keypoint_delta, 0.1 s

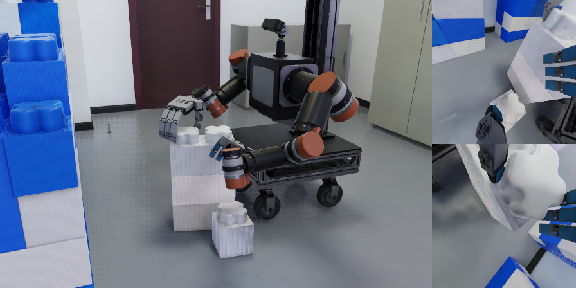R -140 569 1718, 2 100 6, 85 -5 52, 104, tips -100 -43 147, -149 -181 138, -106 -178 141, -79 -196 139. L 38 637 1424, -49 87 -7, -37 -14 92, 122, tips -103 42 146, -145 186 137, -115 203 136, -83 213 136. Camera 1041, 0 34 94, 100 0 0

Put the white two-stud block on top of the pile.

R500499500467502481532499520t499506502i491488493m477467488r478466488 L500500500498499504501500496t500501500m500500500r500500500
